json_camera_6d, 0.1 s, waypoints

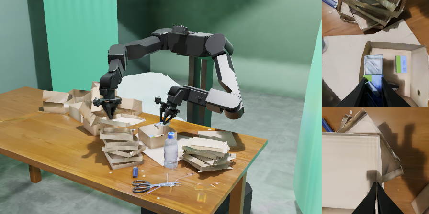R -242 47 1757, 5 98 20, -84 -6 54, 2. L 12 77 1860, -43 90 0, -54 -26 80, 23. Camera 843, 0 -94 -34
{"right": {"position": [-0.242, 0.047, 1.757], "rotation": [-0.543, 0.193, -0.818, -0.838, -0.063, 0.541], "gripper": 0.002}, "left": {"position": [0.012, 0.077, 1.860], "rotation": [-0.721, -0.344, -0.601, -0.543, -0.259, 0.799], "gripper": 0.023}}

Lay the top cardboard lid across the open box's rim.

{"right": {"position": [-0.242, 0.047, 1.756], "rotation": [-0.546, 0.197, -0.814, -0.835, -0.050, 0.548], "gripper": 0.001}, "left": {"position": [-0.016, 0.099, 1.883], "rotation": [-0.692, -0.320, -0.647, -0.596, -0.253, 0.762], "gripper": 0.020}}
